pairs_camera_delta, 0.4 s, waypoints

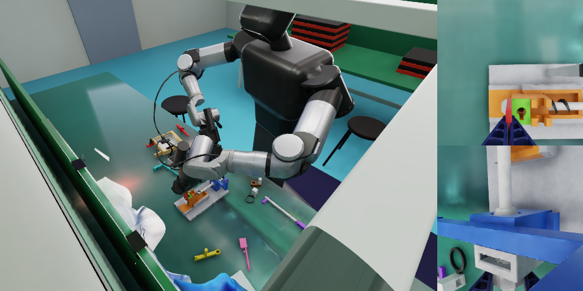R 9 146 1081, 21 98 3, -52 8 85, 27. L -134 181 934, -29 48 83, 74 -44 51, 4. Camera 871, 0 -76 -65

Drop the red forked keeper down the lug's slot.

R: position x=+0 y=+0 z=+0 rotation rx=+0.2 ry=+0.0 rz=+0.1 grip=+15 | L: position x=+0 y=+0 z=+0 rotation rx=+0.1 ry=+0.0 rz=+0.0 grip=-4
